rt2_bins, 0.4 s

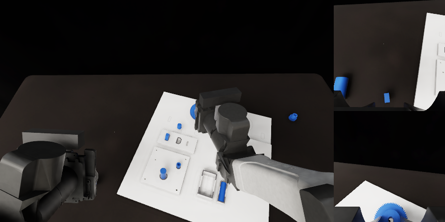R 539 -140 59, 94 20 -26, 21 -98 -1, 30. L 324 159 98, 72 -1 -69, -4 -100 -3, 50. Camera 175 -36 559, 59 0 -80, 0 -100 -1

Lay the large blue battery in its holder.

0 128 128 128 128 128 128 255 131 166 125 129 128 135 85
